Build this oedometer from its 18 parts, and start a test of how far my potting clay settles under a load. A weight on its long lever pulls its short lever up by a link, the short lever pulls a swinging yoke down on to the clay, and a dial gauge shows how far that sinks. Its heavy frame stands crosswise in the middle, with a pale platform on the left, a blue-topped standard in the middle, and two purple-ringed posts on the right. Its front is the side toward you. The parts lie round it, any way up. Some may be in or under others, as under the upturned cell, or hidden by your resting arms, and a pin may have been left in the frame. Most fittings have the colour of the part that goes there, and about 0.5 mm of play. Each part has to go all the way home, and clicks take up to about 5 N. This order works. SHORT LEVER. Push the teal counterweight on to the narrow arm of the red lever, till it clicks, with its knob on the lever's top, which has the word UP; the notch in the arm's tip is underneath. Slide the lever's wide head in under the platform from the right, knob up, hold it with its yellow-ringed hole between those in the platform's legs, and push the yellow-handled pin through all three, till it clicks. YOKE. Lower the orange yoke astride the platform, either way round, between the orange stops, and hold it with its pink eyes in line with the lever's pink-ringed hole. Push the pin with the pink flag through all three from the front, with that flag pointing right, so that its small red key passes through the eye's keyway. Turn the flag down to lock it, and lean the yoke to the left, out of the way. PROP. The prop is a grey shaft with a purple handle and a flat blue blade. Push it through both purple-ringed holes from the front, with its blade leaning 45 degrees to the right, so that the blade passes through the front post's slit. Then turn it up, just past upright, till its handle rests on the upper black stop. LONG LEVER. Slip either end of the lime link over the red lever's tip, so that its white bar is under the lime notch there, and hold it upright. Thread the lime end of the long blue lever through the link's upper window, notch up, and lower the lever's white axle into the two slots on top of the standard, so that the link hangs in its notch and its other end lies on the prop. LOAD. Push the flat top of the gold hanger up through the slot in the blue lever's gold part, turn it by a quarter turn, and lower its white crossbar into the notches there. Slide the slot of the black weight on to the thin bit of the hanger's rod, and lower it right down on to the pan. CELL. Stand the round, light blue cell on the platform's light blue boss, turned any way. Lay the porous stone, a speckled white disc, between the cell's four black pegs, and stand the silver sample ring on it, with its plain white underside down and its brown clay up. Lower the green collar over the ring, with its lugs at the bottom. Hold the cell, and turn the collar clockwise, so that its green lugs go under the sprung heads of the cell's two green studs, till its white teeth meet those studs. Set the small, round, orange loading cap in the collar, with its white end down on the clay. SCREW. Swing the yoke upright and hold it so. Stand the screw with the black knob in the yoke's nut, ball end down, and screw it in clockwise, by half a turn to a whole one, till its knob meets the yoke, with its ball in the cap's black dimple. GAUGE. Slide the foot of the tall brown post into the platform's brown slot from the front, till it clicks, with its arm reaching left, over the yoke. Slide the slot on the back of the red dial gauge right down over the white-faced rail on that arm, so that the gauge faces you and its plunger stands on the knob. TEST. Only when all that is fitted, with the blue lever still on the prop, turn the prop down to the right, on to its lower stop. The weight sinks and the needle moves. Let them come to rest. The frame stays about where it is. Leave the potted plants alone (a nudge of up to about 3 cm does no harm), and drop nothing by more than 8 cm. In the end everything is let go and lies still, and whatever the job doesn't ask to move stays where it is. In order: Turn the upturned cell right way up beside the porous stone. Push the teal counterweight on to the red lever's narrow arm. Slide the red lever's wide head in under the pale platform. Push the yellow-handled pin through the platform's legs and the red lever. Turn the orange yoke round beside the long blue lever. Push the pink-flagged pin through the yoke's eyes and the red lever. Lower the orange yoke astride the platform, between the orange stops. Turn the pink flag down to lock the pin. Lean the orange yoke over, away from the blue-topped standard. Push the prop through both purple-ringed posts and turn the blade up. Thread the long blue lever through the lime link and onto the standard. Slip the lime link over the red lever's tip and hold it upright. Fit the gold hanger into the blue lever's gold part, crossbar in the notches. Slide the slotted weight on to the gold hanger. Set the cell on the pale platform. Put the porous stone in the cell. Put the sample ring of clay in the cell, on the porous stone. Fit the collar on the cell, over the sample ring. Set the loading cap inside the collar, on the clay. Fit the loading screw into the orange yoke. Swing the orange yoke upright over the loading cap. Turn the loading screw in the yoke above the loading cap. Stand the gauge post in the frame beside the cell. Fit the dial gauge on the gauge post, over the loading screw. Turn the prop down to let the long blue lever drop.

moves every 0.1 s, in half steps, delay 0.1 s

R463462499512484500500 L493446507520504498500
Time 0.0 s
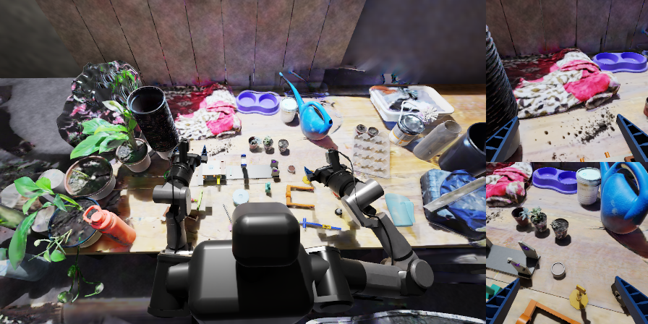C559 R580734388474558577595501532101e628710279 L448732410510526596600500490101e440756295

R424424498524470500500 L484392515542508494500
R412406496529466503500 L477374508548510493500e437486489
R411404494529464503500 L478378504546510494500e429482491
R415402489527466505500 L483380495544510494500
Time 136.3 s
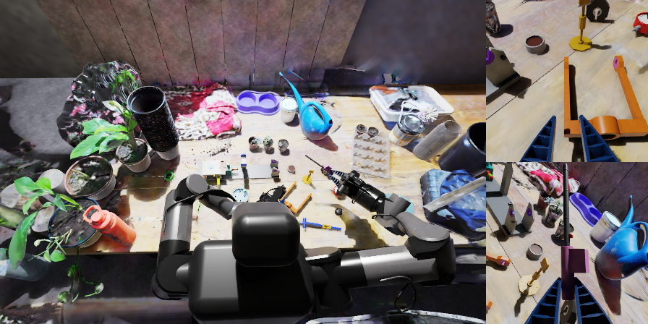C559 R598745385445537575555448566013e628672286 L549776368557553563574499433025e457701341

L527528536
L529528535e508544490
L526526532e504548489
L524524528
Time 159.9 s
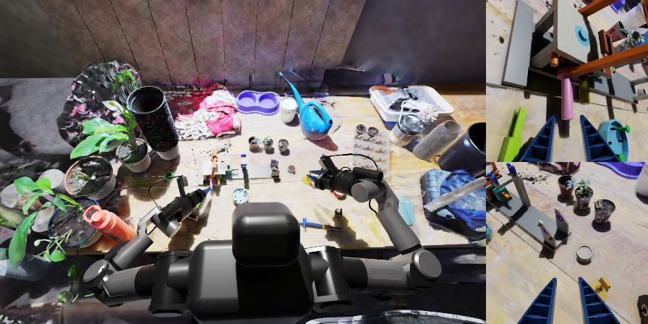C559 R576746383448565556573500568023e630702281 L462775377546551572572430503026e393726273

hold
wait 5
L504506509501500494500
L509512517502500487500
L505520515500500488500
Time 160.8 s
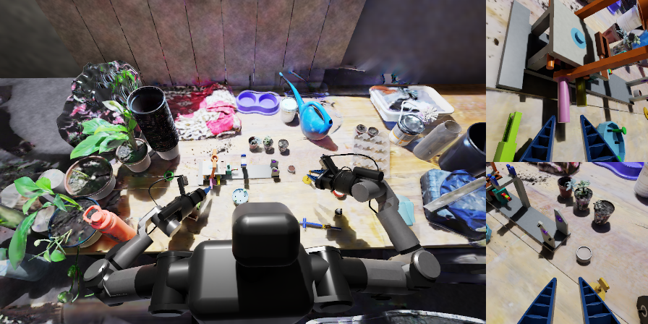C559 R576746383448564556573500568023e630702281 L463775378548549573569428502026e393726274

L503514506499500492500
L501510506
L505510507
L506512509
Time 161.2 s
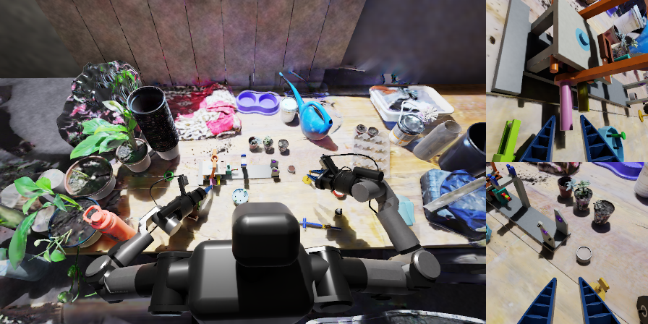C559 R576746383448564556573500568023e630702281 L464777380550546573566425502026e394726276

L503510506
L503510508
L506512509
L505510503498500500474
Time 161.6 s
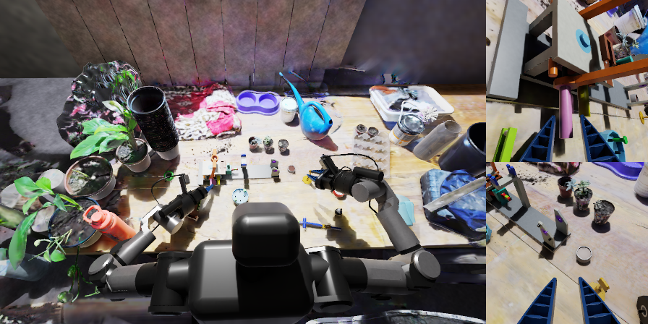C559 R576746383448564556573500568023e630702281 L465778382550546573566425502026e395728278

L502506500500500500474
L500504500500500500488
L500504498498500500488
L500504498498500500488
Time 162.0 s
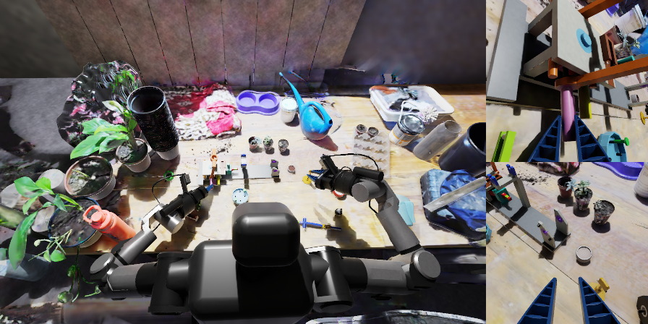C559 R576746383448564556573500568023e630702281 L466778383551546573566425502013e395729278

L500504498
L500504498
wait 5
L500502500500500520490
L498502500500500543490
L500492502500498547490
L501492504498498545490
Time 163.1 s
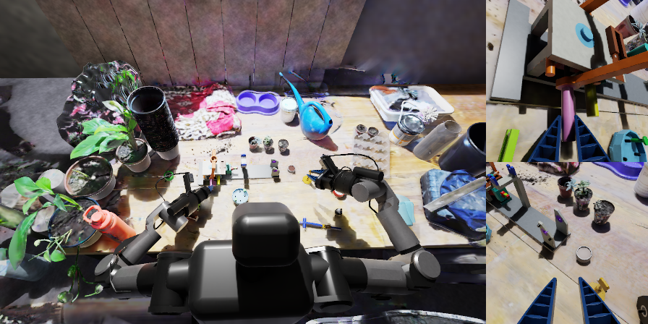C559 R576746383448564556573500568023e630702281 L465780382540557572580440503013e398733280

L501494504499500547490
L503494504499500547490
L503494504499500547490
L503496504499502547490
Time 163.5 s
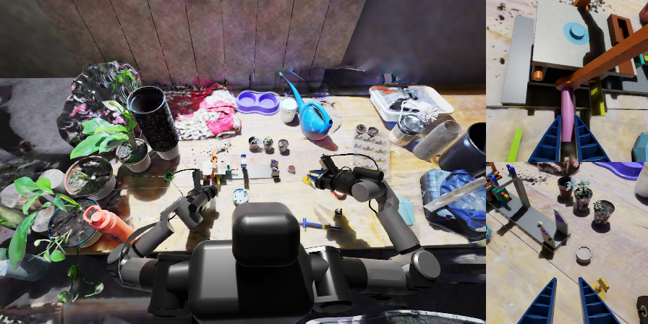C559 R576746383448564556573500568023e630702281 L465779382517568571596472504013e404737290

L503496504500502547490
L502496502501500549490
L502498502499500549490
L503498504497500547490
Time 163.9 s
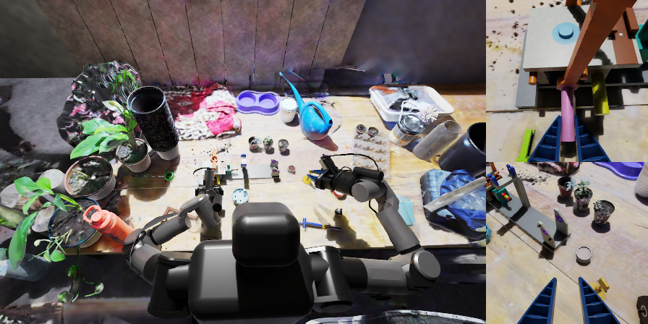C559 R576746383448564556573500568023e630702281 L465779382492571570600508504013e414739303

L503498504499500527490
L503500504501502506490
hold
hold
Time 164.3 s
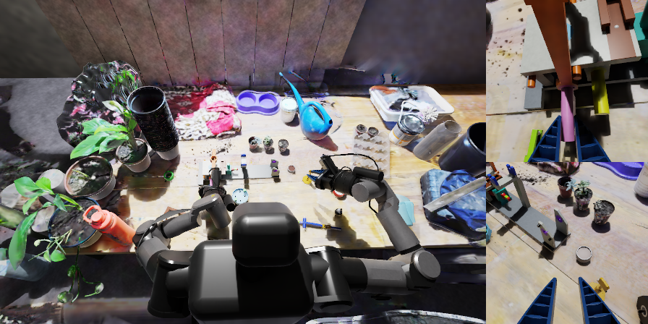C559 R576746383448564556573500568023e630702281 L465779383480569570597524504013e420740310

hold
hold
L502498502500500500514
L502498500500500500511
L500498500500500500508
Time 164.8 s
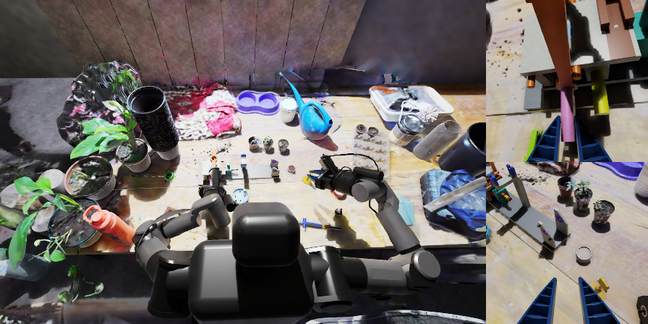C559 R576746383448564556573500568023e630702281 L465779383481569570597524504019e420740309

hold
hold
hold
L503492493
L504486487
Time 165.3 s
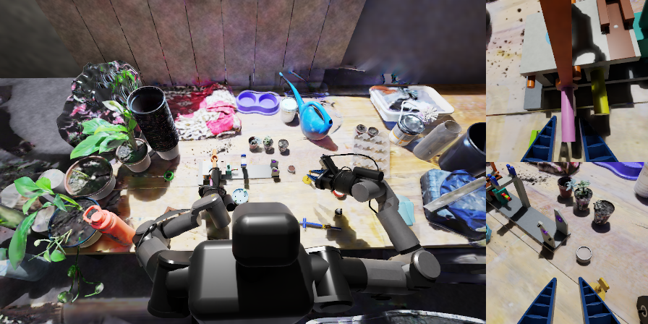C559 R576746383448564556573500568023e630702281 L465779382480569570597524504023e420740310

L510476478
L513468469
L518440501515510493500
L523414534530520488500
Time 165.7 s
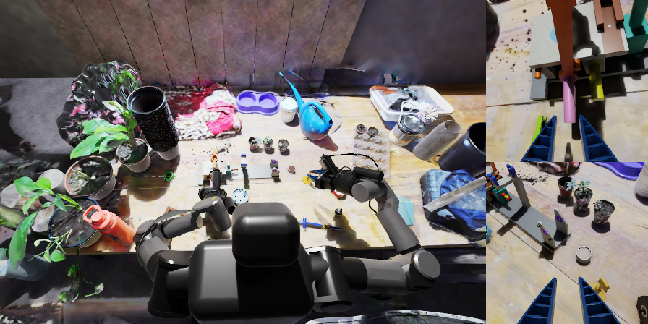C559 R576746383448564556573500568023e630702281 L467773378482568571597523503023e420739310

L515402546536508497500
L514404544533496504500
L517446525519498503500
L505486507
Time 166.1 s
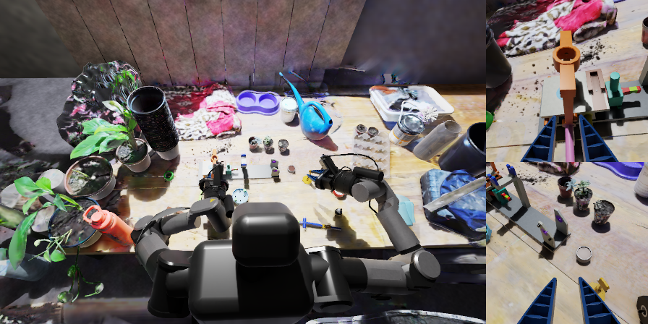C559 R576746383448564556573500568023e630702281 L470754387486550585598521503023e419736313

hold
hold
hold
L498510513
L496516523500498498500
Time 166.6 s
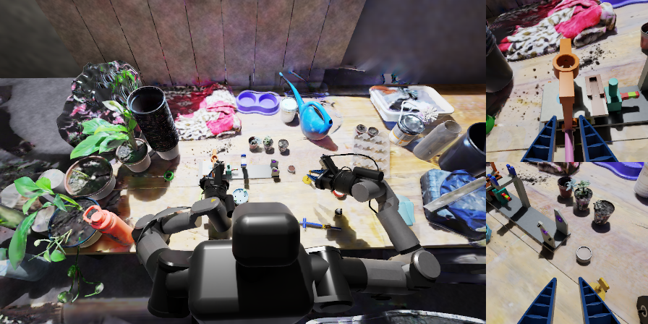C559 R576746383448564556573500568023e630702281 L470754388486549586598521504023e420735314

L494514523
L495508515
L496508511
L496508513
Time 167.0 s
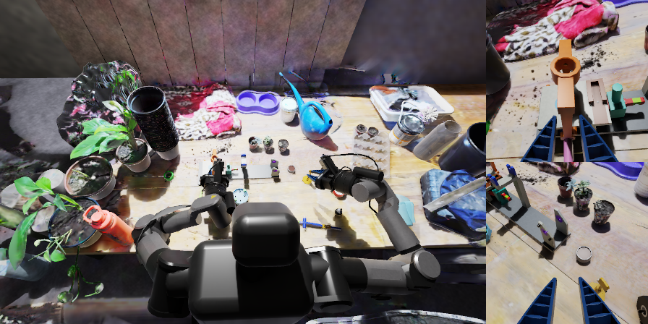C559 R576746383448564556573500568023e630702281 L470756391486549586598521504023e420736314

L494508513e502510491
L496508511e502510491
L498510511
L498508513
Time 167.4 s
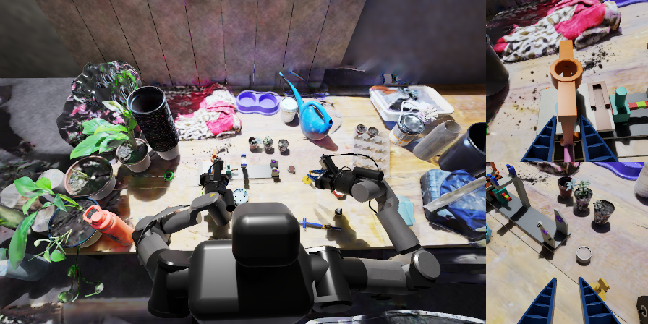C559 R576746383448564556573500568023e630702281 L469757394486549586598521504023e420736313

L498506509
L500502502500500500477
L500500500502500500477
L500500500500500500489
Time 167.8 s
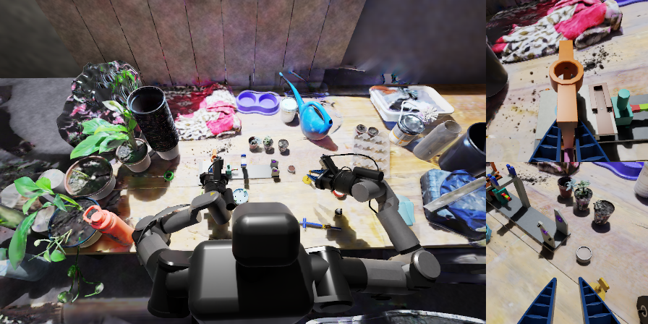C559 R576746383448564556573500568023e630702281 L469758395485549586598521505012e420736313

L500502500500500500489
L500500500500500500489
hold
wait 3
L490498500501500484490
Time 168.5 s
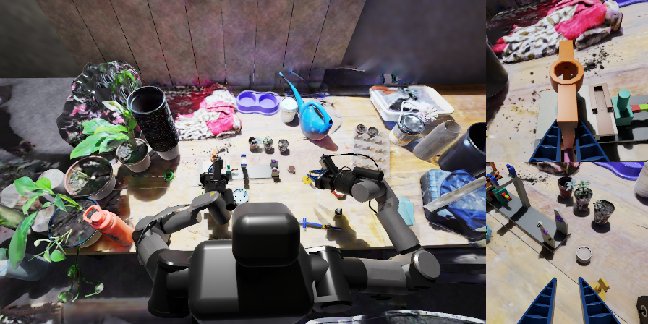C559 R576746383448564556573500568023e630702281 L469758395485549586598521505012e419736312

L480498500500500469490
L473498497502500467490
L473500497502500467490
L473502497502500465490
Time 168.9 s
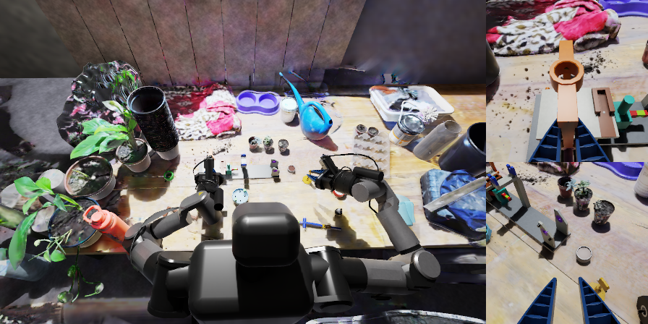C559 R576746383448564556573500568023e630702281 L465758395496550587600501505012e412736305

L473502497502500465490
L473504497500500465490
L473506499500500465490
L473508499502500467490
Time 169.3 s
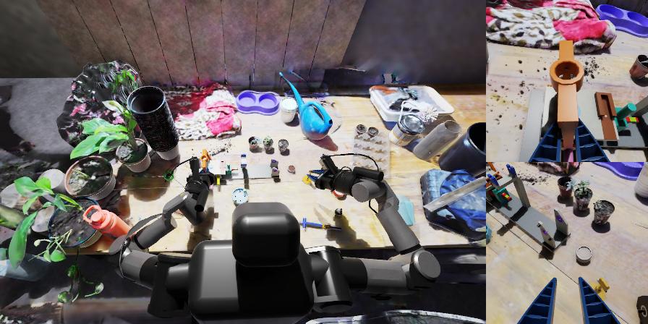C559 R576746383448564556573500568023e630702281 L460758395509549587597475504012e403734294

L475510496502500467490
L475512496502498465490
L475514496500498465490
L479514498500500469490
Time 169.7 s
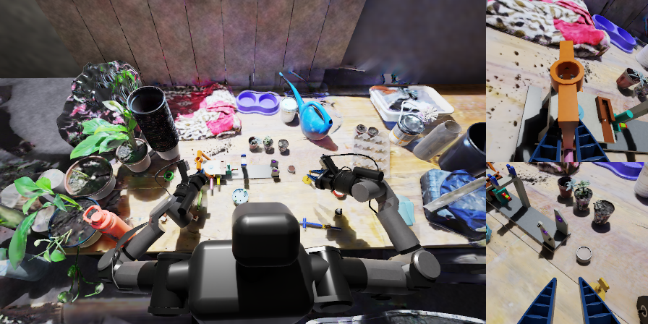C559 R576746383448564556573500568023e630702281 L455760395520544588587451504012e398732283

L483512497501500473490
L486512499500500478490
L492508499500500488490
L494506499500500490490
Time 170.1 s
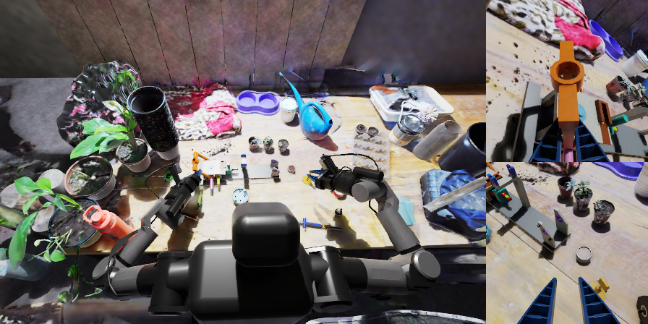C559 R576746383448564556573500568023e630702281 L452762395528539588577437503012e397731277

L491508498499500484490
L489510498501500482490
L489510498501500484490
L494506499501500492490
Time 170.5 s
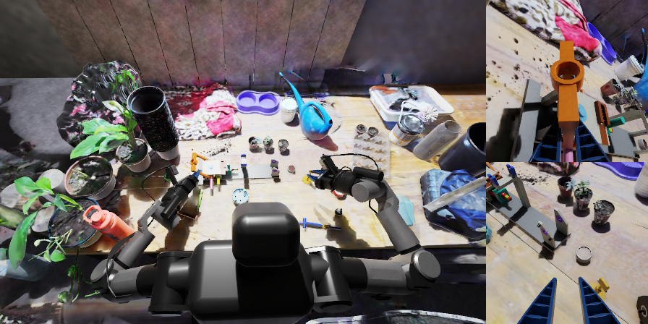C559 R576746383448564556573500568023e630702281 L450764395532535588570429503012e396731275

hold
hold
hold
L500502500500500500514
L500502500500500500513
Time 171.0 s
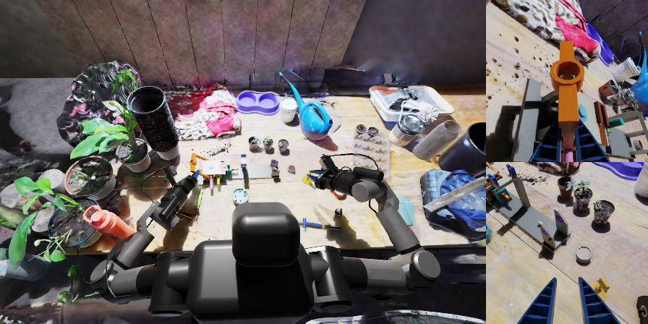C559 R576746383448564556573500568023e630702281 L450764394533534588568427503013e396731274

L500500500500500500510
hold
hold
hold
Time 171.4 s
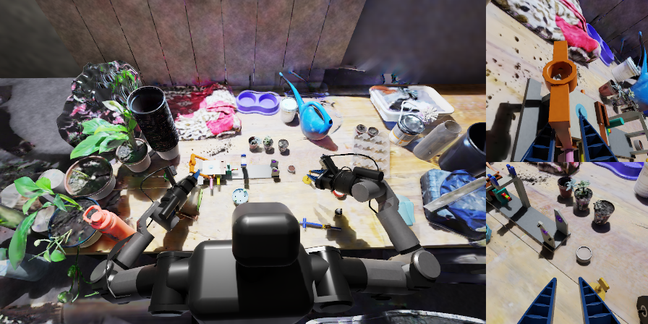C559 R576746383448564556573500568023e630702281 L450764395533534588568427503024e396731274

L496496491
L494494481
L487484464
L480478449
L495474462486496478500
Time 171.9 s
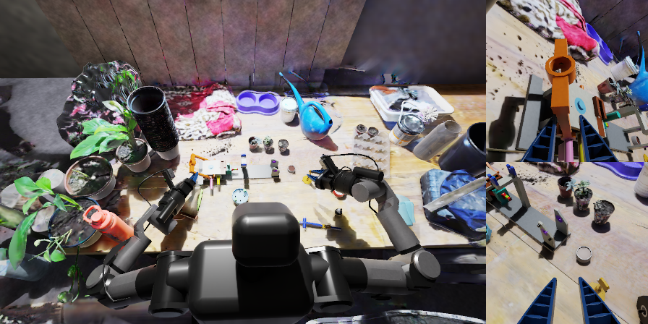C559 R576746383448564556573500568023e630702281 L448762389533534588568427503024e394728270

L510470480472492456500
L520466486469494455500
L526470485470494457500
L535482479468496457500
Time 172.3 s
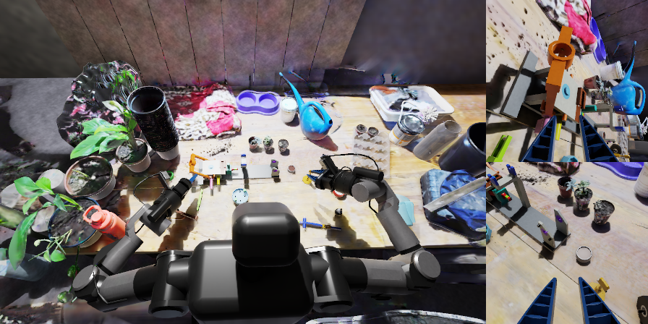C559 R576746383448564556573500568023e630702281 L450757384539541582543413522024e390719269

L542492476465496456500
L544498474462498458500
L547498471460500461500e484444535
L546498471457498465500
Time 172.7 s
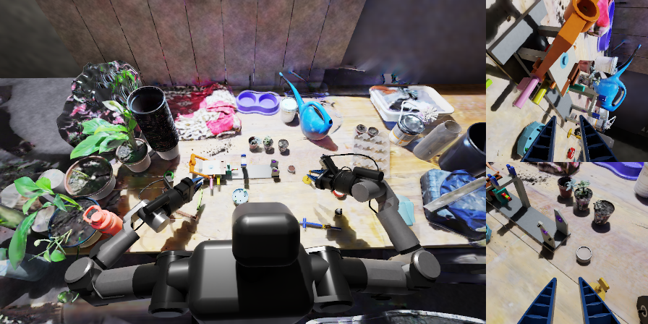C559 R576746383448564556573500568023e630702281 L459756378552547571513413548024e387710273

L545500469453500468500
L549498469452500470507
L549500469451500475507
L553498468449502479500
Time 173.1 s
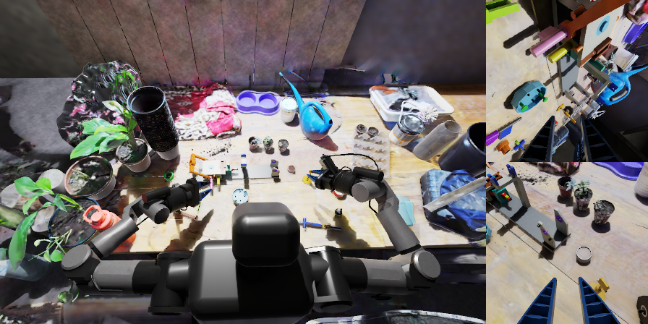C559 R576746383448564556573500568023e630702281 L469756371564556553494435576028e386704281

L553496468448502481500
L557494467447500487500
L559496465444500494500
L560496462445500502500
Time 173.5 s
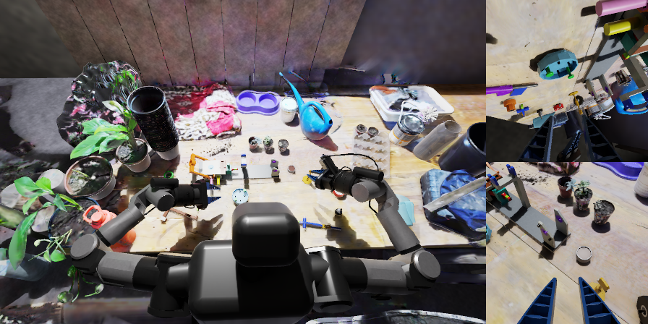C559 R576746383448564556573500568023e630702281 L480757363571565528487473596030e389706292

L561496464446500506500
L561496464450498513500
L560496462449494522500
L560494462454492529500
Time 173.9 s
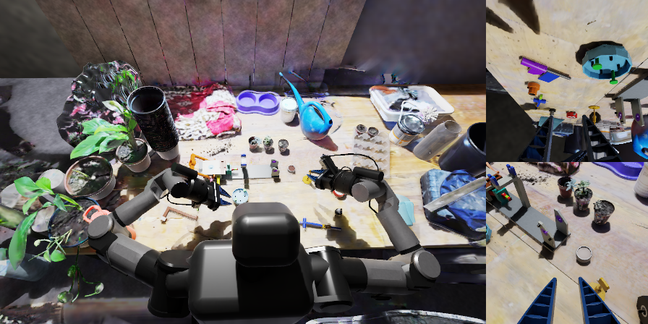C559 R576746383448564556573500568023e630702281 L492757354565576500483514598030e397707309

L560496462459490532500
L558500463464488537500
L556504463467484541500
L551514468473480544500
